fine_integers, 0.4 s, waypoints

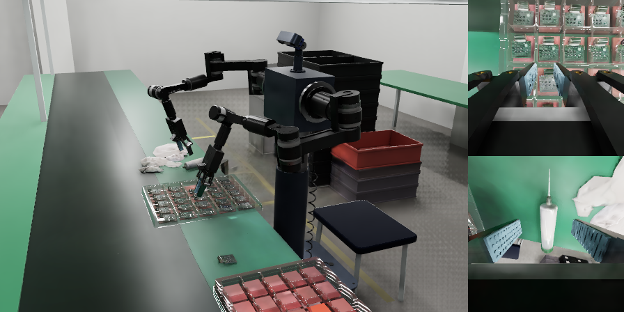R 406 -408 104, -32 -12 -94, 33 -94 0, 78. L 466 30 77, 42 0 -91, 0 -100 0, 29. Camera 914 1670 859, -33 -88 -34, -94 35 0
40612,-40759,10448,29923,5072,-5268,7783,46591,3038,7674,30655,91,6728,2867

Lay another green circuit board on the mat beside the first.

40633,-41031,10427,29955,4864,-5257,8000,46477,2280,7074,30635,-73,6725,3008
